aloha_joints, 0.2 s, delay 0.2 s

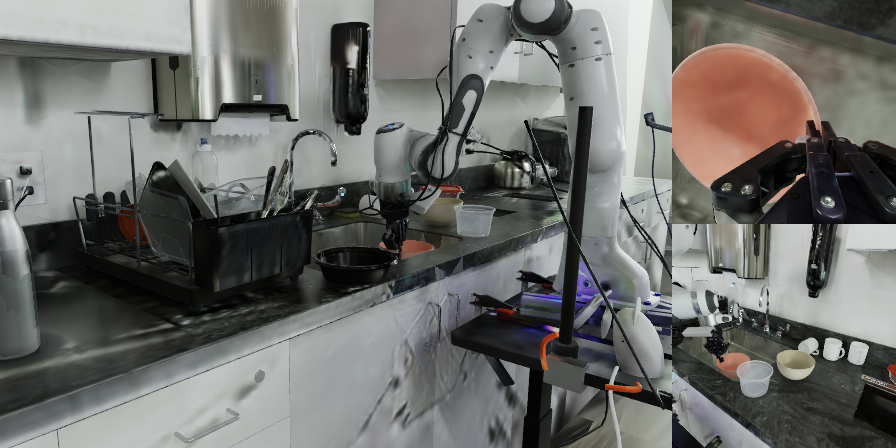R joints 15 12 7 -143 -28 151 31, 430 150 -22, 5 -20 -98, -24 95 -21, 4. Camera -403 1349 353, 65 -74 -20, -75 -66 1
[0.265, 0.216, 0.115, -2.495, -0.492, 2.633, 0.541, 0.05]

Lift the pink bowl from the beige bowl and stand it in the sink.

[0.312, 0.353, 0.057, -2.428, -0.603, 2.683, 0.656, 0.00]
